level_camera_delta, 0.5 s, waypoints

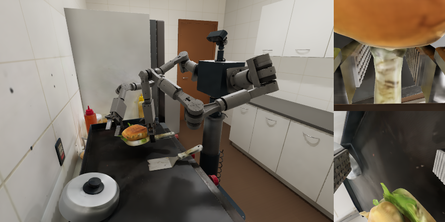R -292 407 775, -7 62 -78, 24 77 59, 78. L -71 424 751, 11 99 0, 3 0 100, 34. Camera 657, 0 34 94, 100 0 0

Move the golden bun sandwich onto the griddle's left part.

R500500500500500500502 L507489428502446499466
